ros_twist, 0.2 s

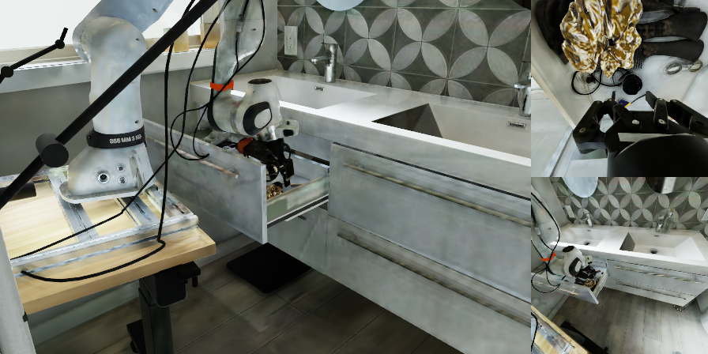R 489 42 -226, 23 3 -97, -12 99 0, 70. Camera -222 -1032 330, 48 79 -39, 85 -52 -1

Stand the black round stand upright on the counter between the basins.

twist: {linear: {x: -0.008, y: 0.003, z: -0.009}, angular: {x: 0.02, y: 0.03, z: 0.21}}
gripper: {position: 0.070}
